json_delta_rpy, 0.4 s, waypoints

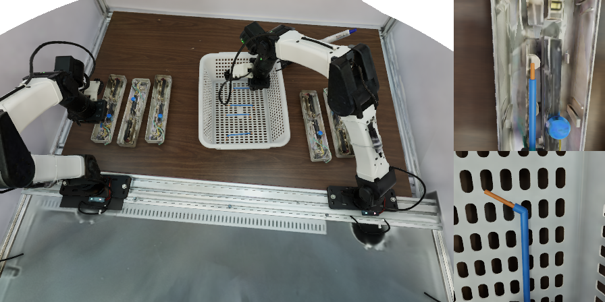R 387 -70 21, 14 14 -98, 99 4 14, 19. L 209 422 42, 20 0 -98, 0 -100 0, 3. Camera -201 4 776, 40 1 -92, 5 -100 1

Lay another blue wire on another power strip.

{"right": {"position": {"x": -2.8, "y": -0.6, "z": -6.0}, "rotation": {"roll": -0.3, "pitch": 0.3, "yaw": -0.4}, "grip": 0.19}, "left": {"position": {"x": 0.9, "y": 0.1, "z": 0.2}, "rotation": {"roll": 0.0, "pitch": -0.2, "yaw": -0.1}, "grip": 0.00}}
